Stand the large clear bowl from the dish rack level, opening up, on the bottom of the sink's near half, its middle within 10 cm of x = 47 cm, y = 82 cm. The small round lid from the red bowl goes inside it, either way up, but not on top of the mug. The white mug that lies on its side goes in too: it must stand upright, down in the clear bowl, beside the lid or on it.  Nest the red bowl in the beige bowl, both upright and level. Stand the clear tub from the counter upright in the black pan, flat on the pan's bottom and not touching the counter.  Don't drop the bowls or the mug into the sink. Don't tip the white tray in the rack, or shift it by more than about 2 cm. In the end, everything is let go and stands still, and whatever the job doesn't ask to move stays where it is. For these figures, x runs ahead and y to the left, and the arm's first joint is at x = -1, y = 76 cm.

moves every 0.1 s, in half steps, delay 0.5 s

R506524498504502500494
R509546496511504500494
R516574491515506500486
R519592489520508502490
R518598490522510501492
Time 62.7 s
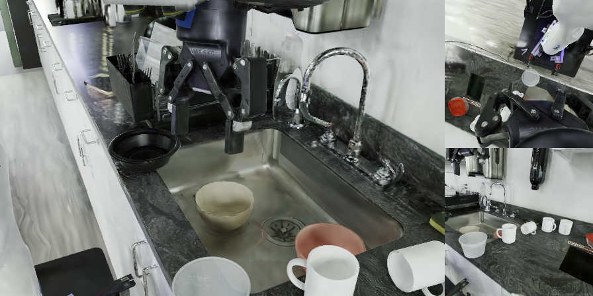C530 R491564361493597476432513572087e383504339

R518598492524510500490
R519598494524510500490
R519594494524508500493
R519596494526508500490
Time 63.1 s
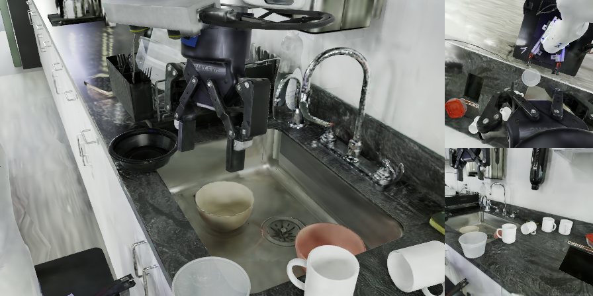C530 R493572359492598480433510574071e384504338

R518594492526508500490
R518590492524508500493
R513566494518506501500
R512556497515504500490
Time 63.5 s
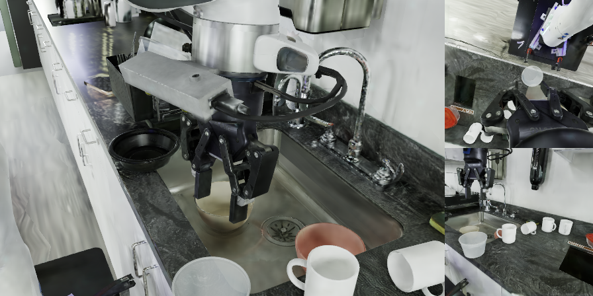C530 R496588358491599492438501578059e386503337

R513546499513504501490
R513542499513504501490
R512538497513504499500
R510534498511502500500
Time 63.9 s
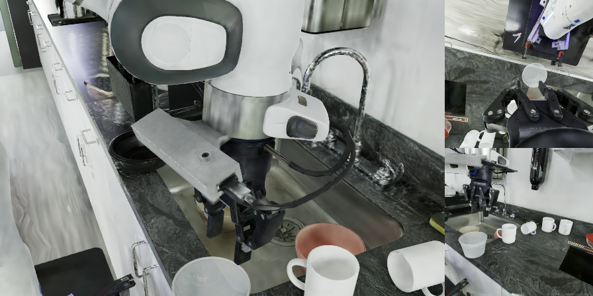C530 R498601356490600502441493580050e390501337

R508528499511502500500
R507524501511502500500
R507522501508502499500
R507520501508502499500
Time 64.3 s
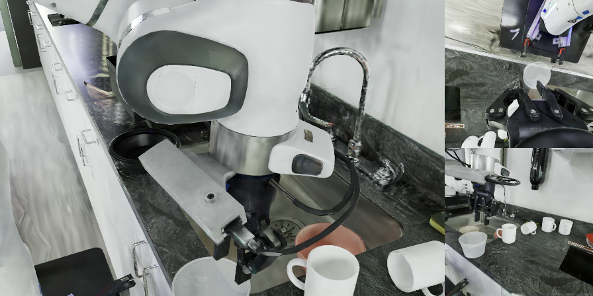C530 R500606356490599506442489581040e393500337

R507520501508500499500
R506514504508500499500
R506508504506500499500
R504504505
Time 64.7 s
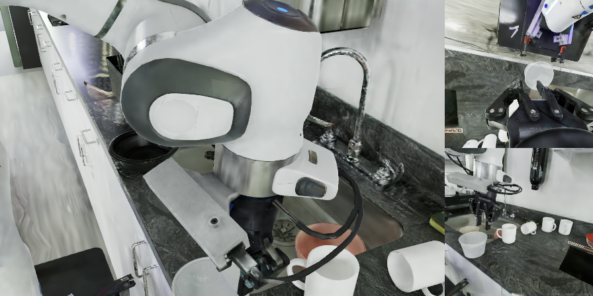C530 R500610355490599509443487581040e396499338

R504502505
R505500507
R505500507
R504500505
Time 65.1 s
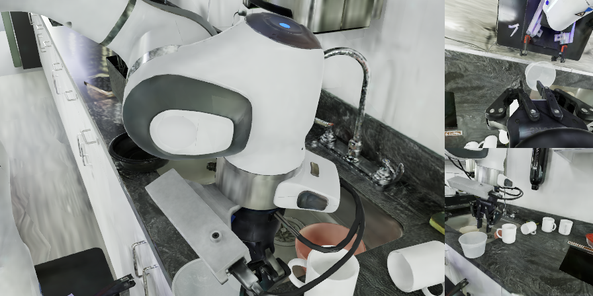C530 R501612355490599511444485581040e397498338

hold
hold
hold
hold
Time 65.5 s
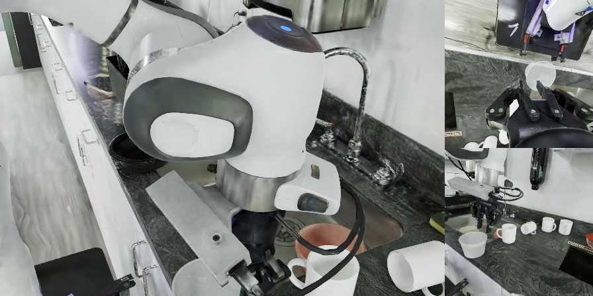C530 R501612355490599512444485581040e398498338

hold
hold
hold
hold
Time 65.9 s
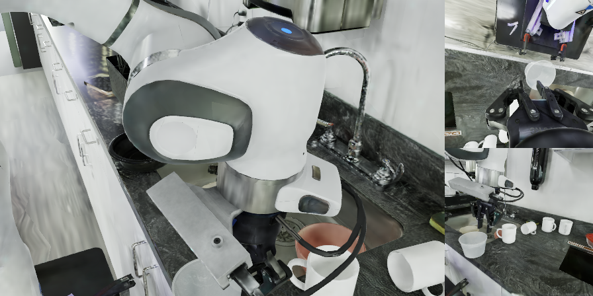C530 R501612355490599513444484581040e398498338

R499520503
R498542505
R495560509
R491568510
R491564508
R492554508
R495542504
R497528503
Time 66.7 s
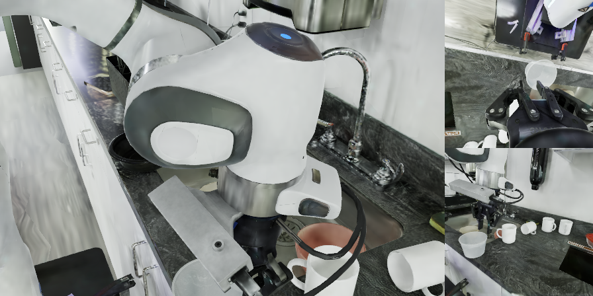C530 R502616356491599513444484581040e400498338

R497522503
R495520504
R493520505
R493522505
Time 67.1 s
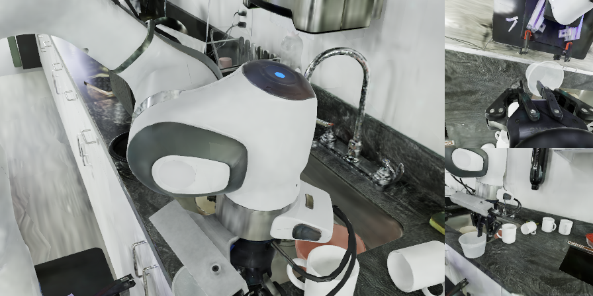C530 R501625357490599512444484581040e406496340

R493522505
R493518505
R494514502
R494508502
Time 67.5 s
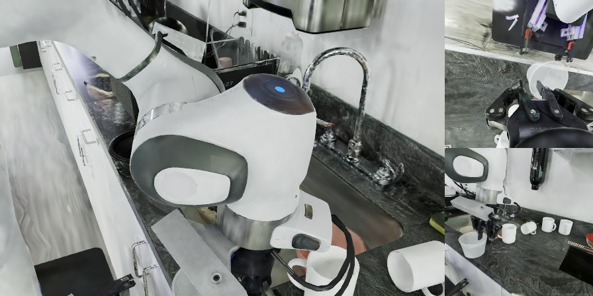C530 R501627357490599512444484581040e409495341

R494504502
R495502504
R495502504
R497502503
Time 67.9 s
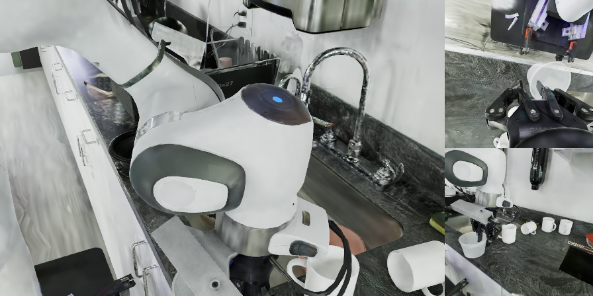C530 R501630358490599512444484581040e410495341

R497502503
hold
hold
hold
hold
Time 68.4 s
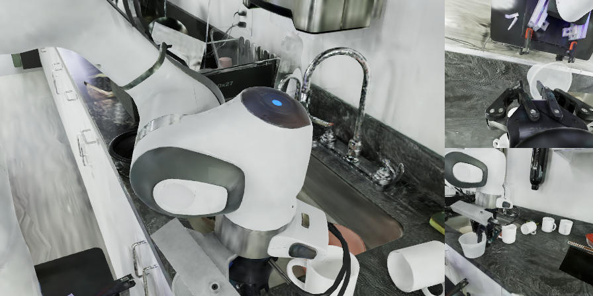C530 R500630358490599512444484581040e411495342

R500498500502500499460
R500498500502500499460
R500498500502500499464
R500498500501500497473
R500498500499500498483
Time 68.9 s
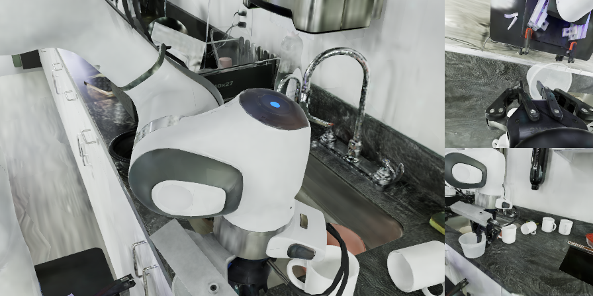C530 R500630358490599513444484581040e411495342

R498498501500500500492
hold
hold
hold
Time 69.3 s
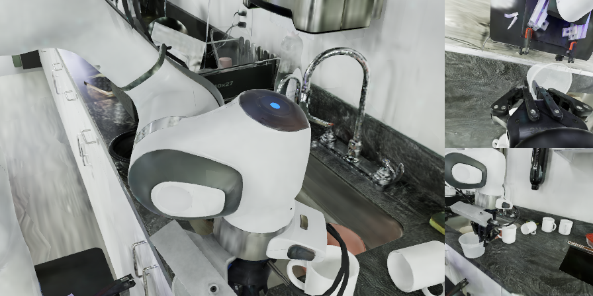C530 R500630358490599513443484581006e411495341

hold
hold
hold
hold
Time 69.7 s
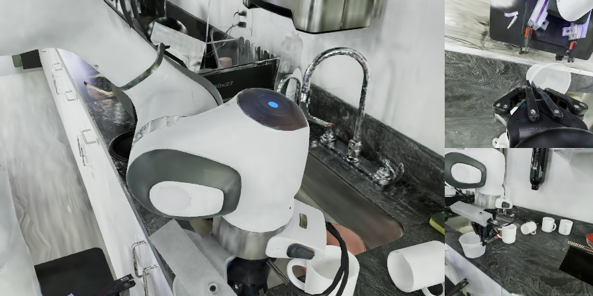C530 R500630358491599514443483581004e408496340

R499474498
R499448498
R497402499
R498362496
R490344513497500497496
R479342531496498495496
R464382553494494496496
R457420566495494498496
R454452576496492500496
R463476561
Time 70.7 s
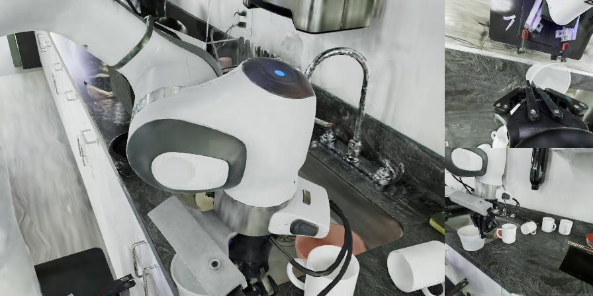C530 R500616360489598515442481580004e400498338

R464488568497496503496
R462492573497496503496
R456490584499494503496
R464490568499496503496
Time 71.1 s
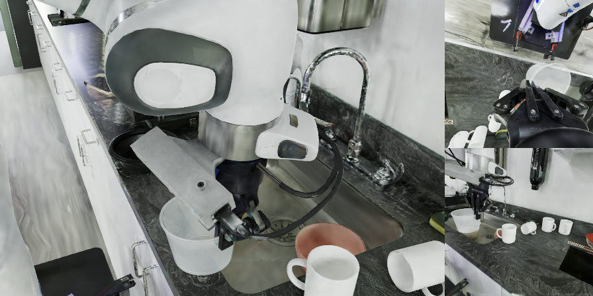C530 R495601369492599514438484577004e388503334

R463492570499494503496
R464494574499494503496
R461494586497494503496
R469496570
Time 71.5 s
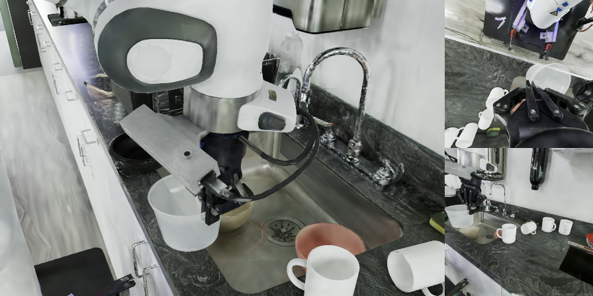C530 R490600381491599513434484574004e386504332

R471500574496496502496
R475504578499494503496
R473506590499494503496
R484508574
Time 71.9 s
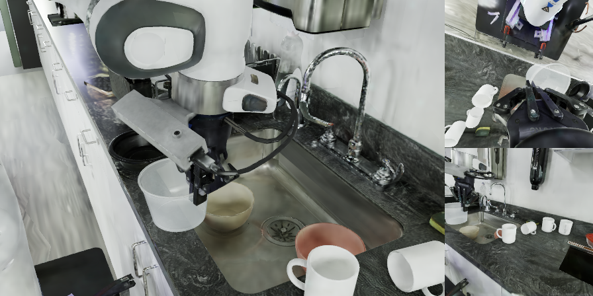C530 R485599391490599513431484571004e387505331

R486510578496496502496
R489512585498494501496
R488512599498494501496
R492508582
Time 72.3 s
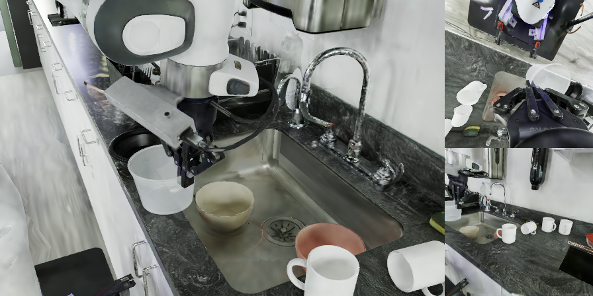C530 R481599400489599512428483568004e389504330

R491510585496496502496
R491512591496494502496
R490512602496492502496
R493512586496496502496
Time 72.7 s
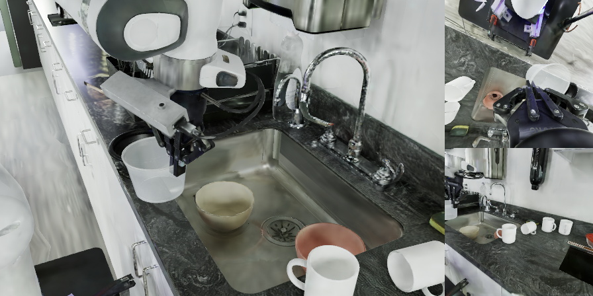C530 R477601411489599512425483564004e393502331

R492514588496496502496
R490516594496494502496
R486516604498494501496
R488514588
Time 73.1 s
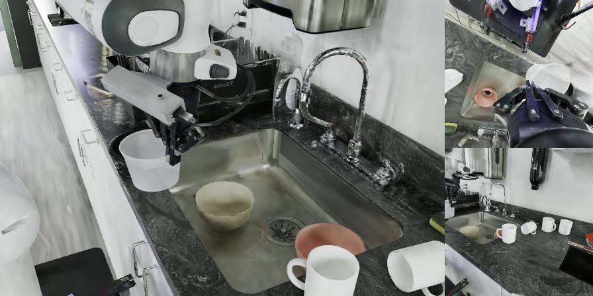C530 R474602423488599511422484560004e400498336

R488516592497496503496
R487516597497494503496
R486516608499492503496
R487516591499494503496
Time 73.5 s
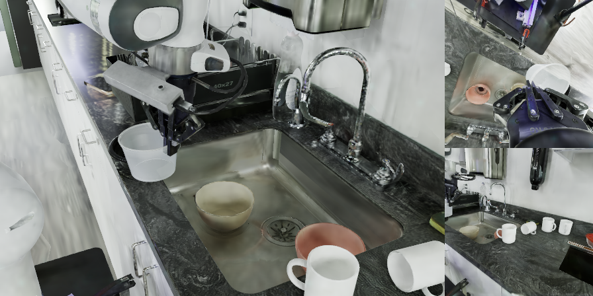C530 R471604434489599510419485557004e406496342

R486518593497494503496
R484520599497494503496
R482520610499494503496
R484518594
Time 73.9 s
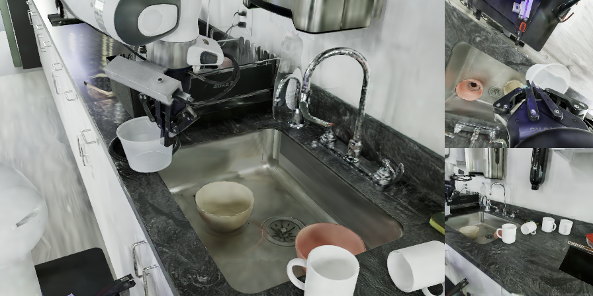C530 R469605443488599510417485554004e410494348

R482522595499496503496
R482522599497494503496
R480522605499494503496
R483520592
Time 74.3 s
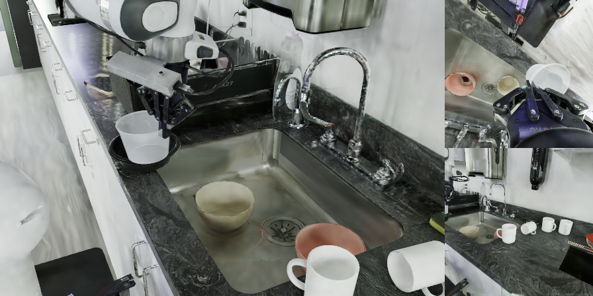C530 R467606454488599509415485550004e415493356

R484520585499496503496
R489520575
R491518569499498503496
R490516563498498501496
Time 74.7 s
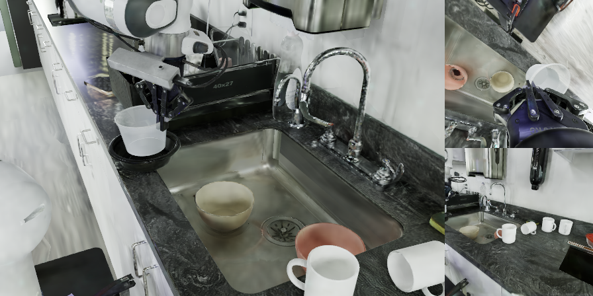C530 R464608465487599508413485546004e420493364

R491516556
R493514549498498501496
R494514542
R495514539
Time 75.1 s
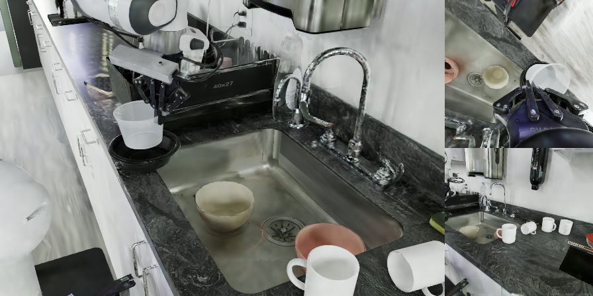C530 R462609474486599508411484544004e423494371

R496512537
R494512537497498499496
R496512530
R498512525
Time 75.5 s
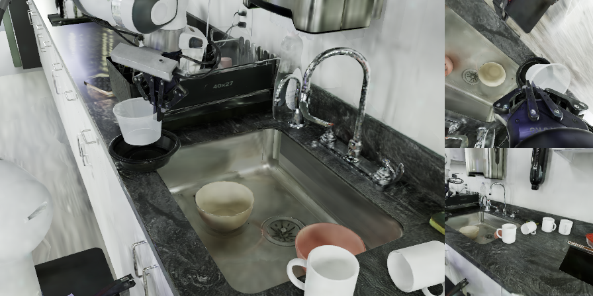C530 R461610480485599508411483542004e425495375

R499512518
R500512515
R499510513
R499510513
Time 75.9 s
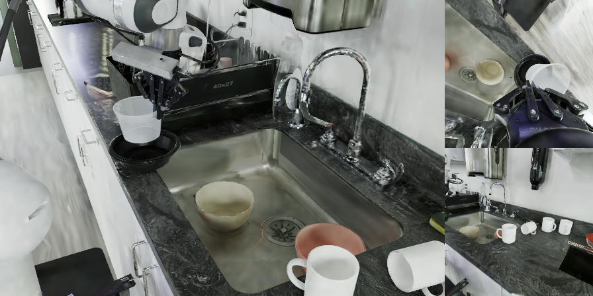C530 R460610483485599508410483541004e426496377

R499510513
R500508511
R502504506
hold
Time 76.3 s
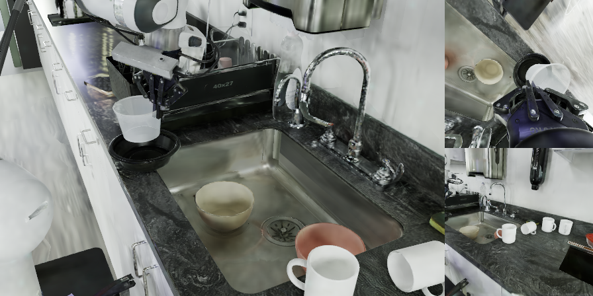C530 R460611483485599508410483541004e427496378

hold
R500496496
R500496496
R500498496
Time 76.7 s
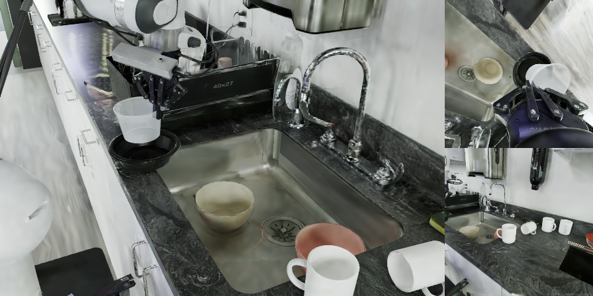C530 R460612485486599507410484541004e428496380

R500498496
R500498496
R500498496
R500498496
R502518495
R503540497
R505560496
R506570499
R507570501
R506562504
R507550506
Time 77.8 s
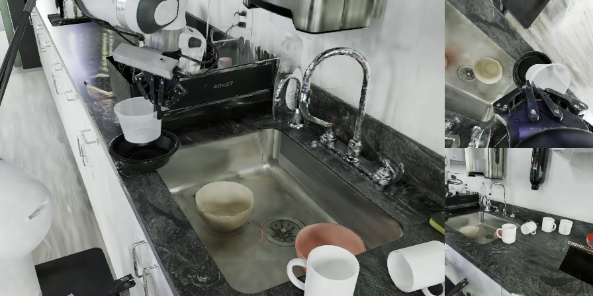C530 R460614485486599507410484542004e429497382

R507540506
R504532505
R503530503
R503530503
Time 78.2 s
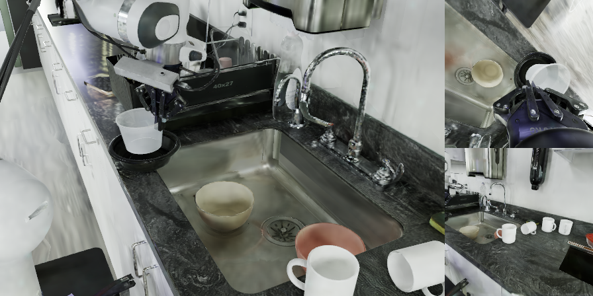C530 R460621485486599506411484543004e430498384

R503532503
R503528503
R501524502
R501518502
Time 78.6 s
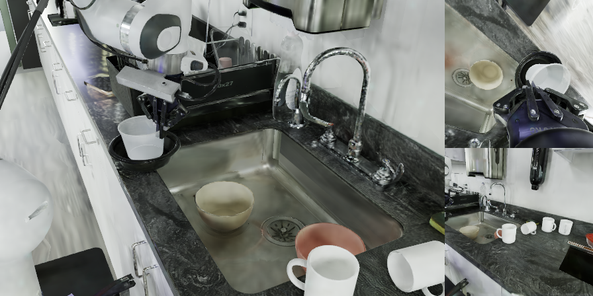C530 R461625485486599506411484543004e432499386

R501514502
R501512502
R501510502
R501510502
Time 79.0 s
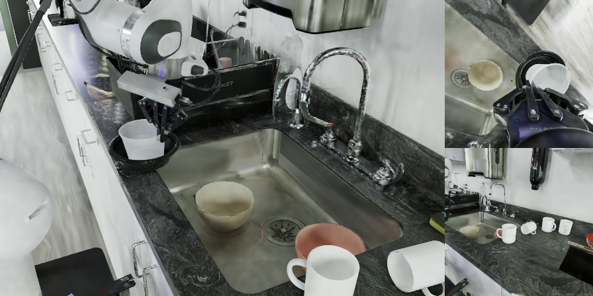C530 R461628485486599506411484543004e432500388

R500508500
R500504500
R500504500
R500504500
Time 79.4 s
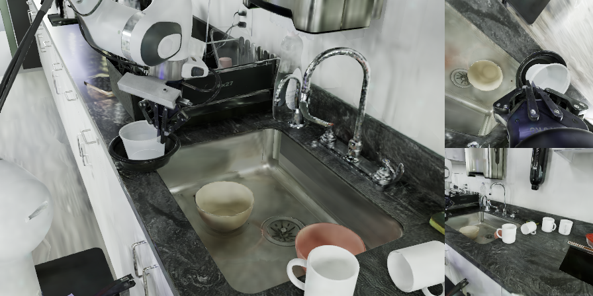C530 R461629485486599507411484542004e433500388

R498504501
R498504501
R498504501
R498504501
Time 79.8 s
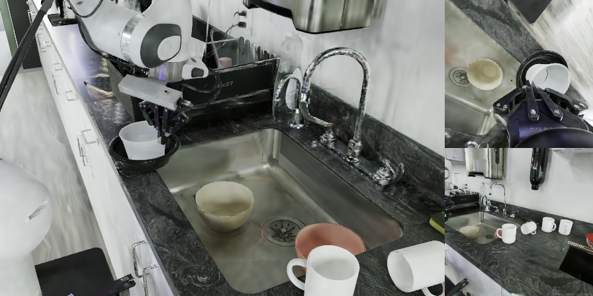C530 R461629485486599507410485541004e433500388

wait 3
R497500499498502501530
R497498499498502501530
R501474497498502501528
R508442499500502500518
R527412486500512500509
R544390470500522500500
R558412449500538500500
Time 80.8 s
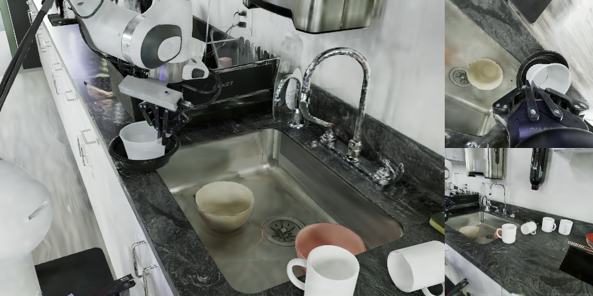C530 R461630485486599506410484541020e433500388

R566442435500548500500
R563476425498554501500
R560498422498556501500
R561506428500556500500
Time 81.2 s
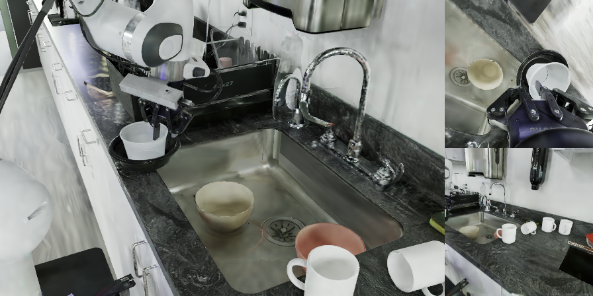C530 R463626485486599507411484544034e432499387

R562506432502558499500
R563504434502558499500
R563502434504558498500
R563502434504558498500
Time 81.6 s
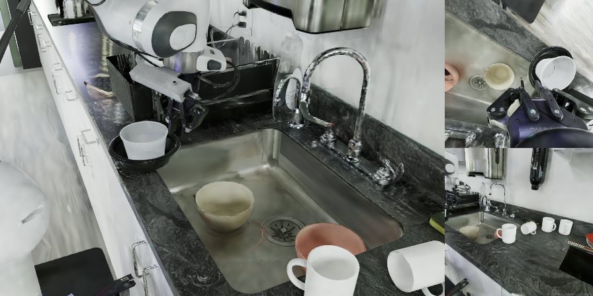C530 R474622476488599509424485563034e432497381

R561500435504558498500
R561502435504558498500
R562502436504558498500
R565502437504558498500
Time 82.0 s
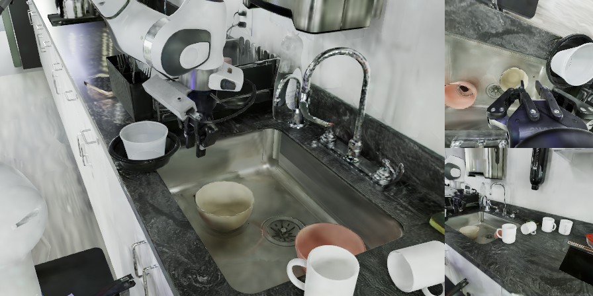C530 R486628466492599512446486583034e433497379

R565504439504558498500
R566508441504558498500
R567512443502558499500
R567514443502558499500
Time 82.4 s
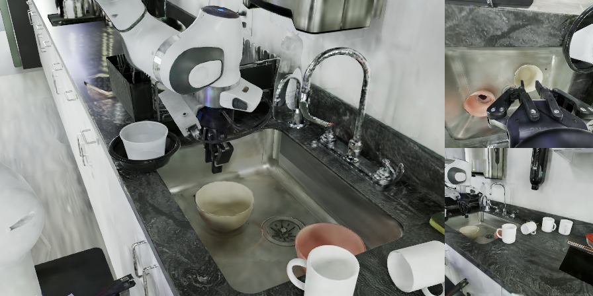C530 R495632457496599514467486593034e435497378

R570516444502558499500
R571516443502558499500
R573516442502558499500
R573518442502558499500
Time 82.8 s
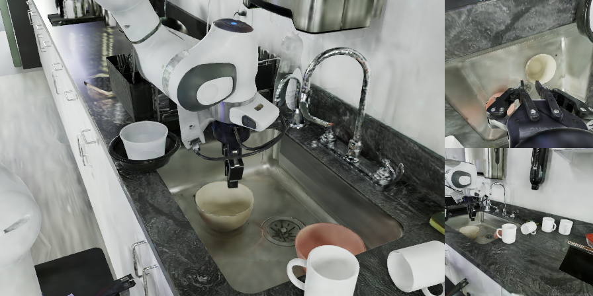C530 R504635448501599515494485599034e437497377

R574518444502558499500
R575516446502558499500
R577516447502558499500
R558506468502542499500
